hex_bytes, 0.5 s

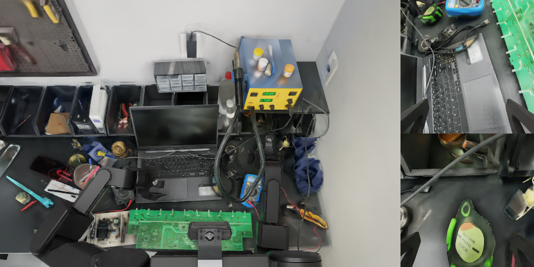R 263 1095 519, 4 69 73, 100 -1 -5, 97. L -131 1007 357, 73 67 15, -16 38 -91, 84. Camera 1180, 0 87 49, 100 0 0

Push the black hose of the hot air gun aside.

76281F7967E673F81405E800800800800800800253
